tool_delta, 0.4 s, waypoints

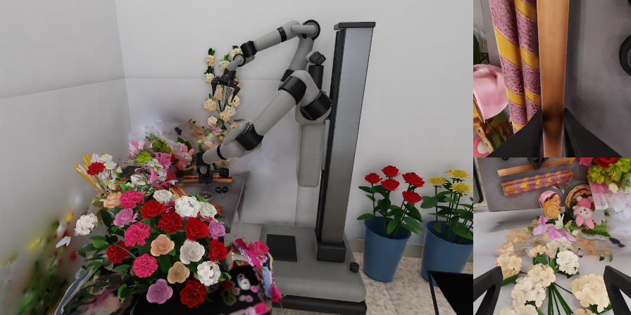R -67 203 1404, -29 96 4, -95 -29 13, 89. L -149 604 1315, -3 77 64, 2 64 -77, 18. Camera 631, 0 34 94, 100 0 0

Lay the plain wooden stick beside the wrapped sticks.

L499499509500500500486
